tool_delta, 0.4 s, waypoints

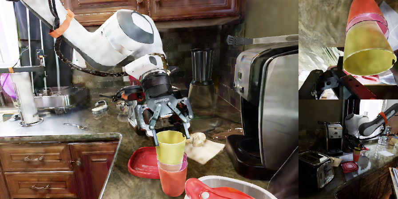R 42 216 395, 19 84 -52, 95 -1 32, 77. Camera 365, -1 27 96, 100 5 0

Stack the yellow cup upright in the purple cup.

R514505520498502500460
